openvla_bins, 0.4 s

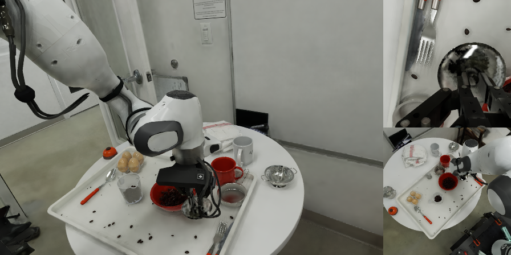R 14 222 714, 13 88 46, -96 -1 29, 15. Camera 620, -13 -88 -46

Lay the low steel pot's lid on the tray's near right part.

129 134 125 128 126 126 1
